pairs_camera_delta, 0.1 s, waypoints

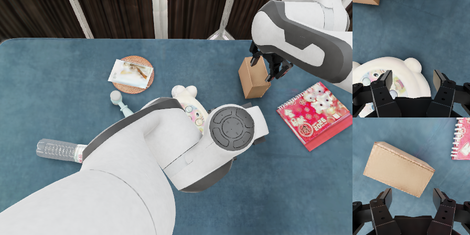R 263 -147 789, -7 45 89, 55 76 -34, 60. L 122 52 711, 11 11 99, 33 93 -14, 60. Camera 815, 2 -37 -93

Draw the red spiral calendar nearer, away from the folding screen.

R: position x=+59 y=+16 z=-13 rotation rx=-3.2 ry=+5.4 rz=+11.6 grip=+1 | L: position x=+51 y=-18 z=+15 rotation rx=+4.2 ry=+4.3 rz=+10.4 grip=-1
